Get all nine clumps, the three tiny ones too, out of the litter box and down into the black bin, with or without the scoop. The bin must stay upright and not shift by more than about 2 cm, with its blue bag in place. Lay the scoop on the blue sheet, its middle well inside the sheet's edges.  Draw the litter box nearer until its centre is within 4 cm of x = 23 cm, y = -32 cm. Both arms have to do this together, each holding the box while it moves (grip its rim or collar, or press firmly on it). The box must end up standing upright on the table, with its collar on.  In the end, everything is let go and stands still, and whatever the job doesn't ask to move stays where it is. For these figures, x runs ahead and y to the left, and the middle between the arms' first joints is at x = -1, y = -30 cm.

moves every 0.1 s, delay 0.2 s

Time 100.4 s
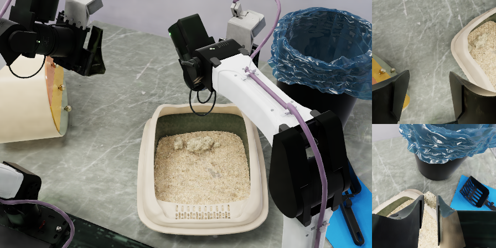C546 R542651439567536565572489432020 L452659451549560563580498440060

R566437554507492504490
R569461560503491504490
R567497559498492504490
R563519555496492505490
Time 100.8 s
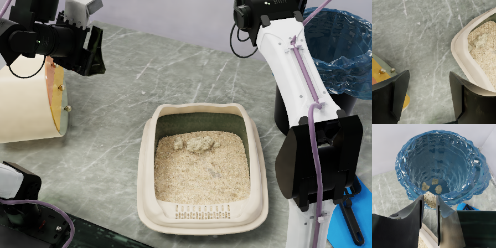C546 R565632455564535568574497432020 L452659451549560563580498440060

R548541545495493507490
R535550538497493508490
R522545530499494508490
R515538528501496508490
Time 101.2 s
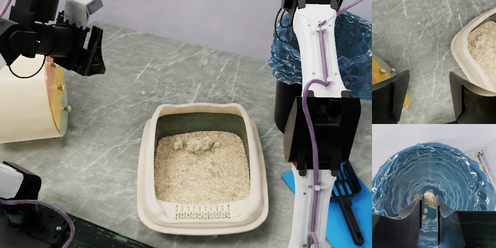C546 R585650469559550563576493435020 L452659451549560563580498440060

R511523526504498506490
R509514522506499505490
R507493517510500502490
R506475513513501501490
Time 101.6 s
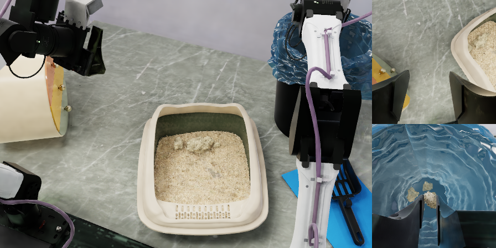C546 R587670473552562558579491439020 L452659451549560563580498440060

R507469512514502500490
R507470510513502500490
R507470510512502499490
R508470509513502499490
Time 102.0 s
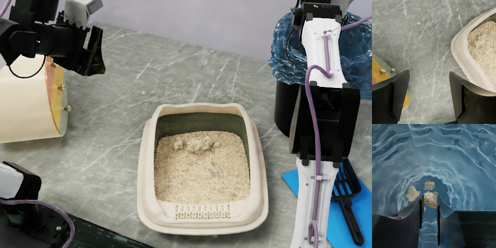C546 R587671474551563559580492440020 L452659451549560563580498440060

R507471509512502499490
R505473508511502499490
R502477504508501499490
R500480502506500499490
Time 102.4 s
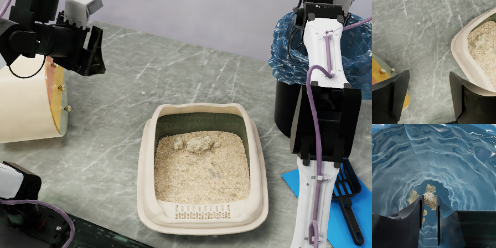C546 R589669476552559562579496438020 L452659451549560563580498440060

R499482500504500499490
R499485498
R499488497
R499495497
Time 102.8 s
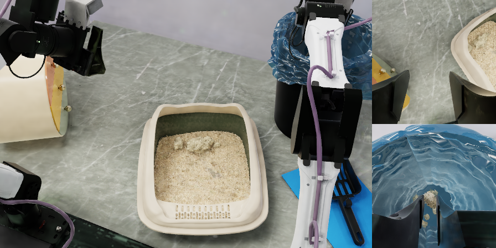C546 R589666477552556564578498438020 L452659451549560563580498440060

R499502498
R499507499
R499509499
R499509499
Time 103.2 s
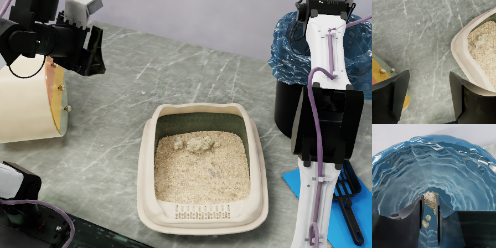C546 R589662477552554566578500438020 L452659451549560563580498440060

R499508499
R500508499
R500508499
R500508500
R499507500
R500507500
R500506500
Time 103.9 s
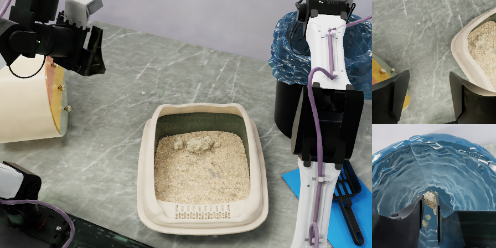C546 R589663476552555565578499438020 L452659451549560563580498440060

R501506500
R500506501
R500506501499500500540
R500505501499500500540
R501505500499500500540
R501505500499500500512
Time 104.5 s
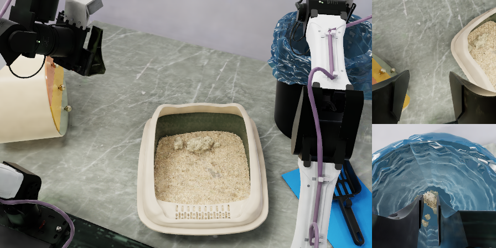C546 R589663476552555565578499438056 L452659451549560563580498440060

R501505500499500500508
R500504501
R500502501
hold
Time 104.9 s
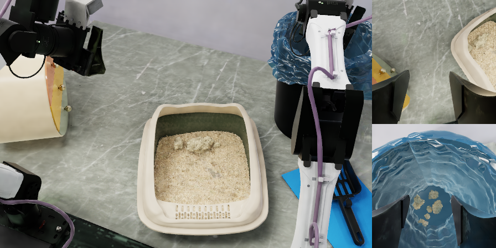C546 R589664476552555565578499438067 L452659451549560563580498440060

hold
R498491500502500498500
R496482498505500496500
R492458493509500493500
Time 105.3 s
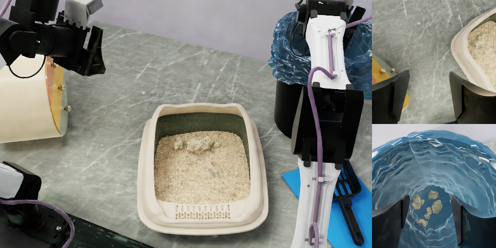C546 R589664476552555565578499438067 L452659451549560563580498440060

R488433487514500489500
R477400475519499487500
R469379465523499486500
R458383450522501489500
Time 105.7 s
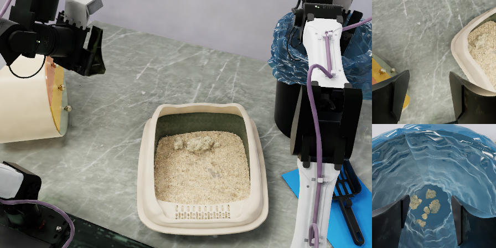C546 R587662475556552565578495437067 L452659451549560563580498440060

R451401440519503492500
R442444435512506496500
R436478435507508500500
R435513444503510505500
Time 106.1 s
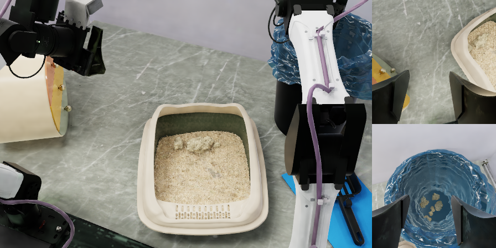C546 R571632460559533574579499438067 L452659451549560563580498440060

R438532452502512508500
R446547463500515511500
R451555469500516513500
R456560477499517516500
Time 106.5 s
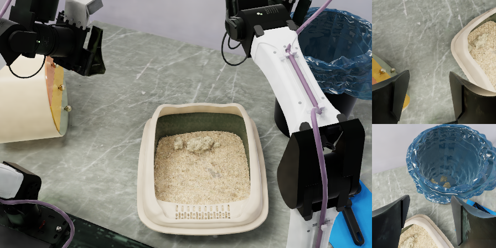C546 R547640447560536572576502435067 L452659451549560563580498440060

R457571484496517516500
R458579489494516517500
R459577492494515518500
R459569494496513520500
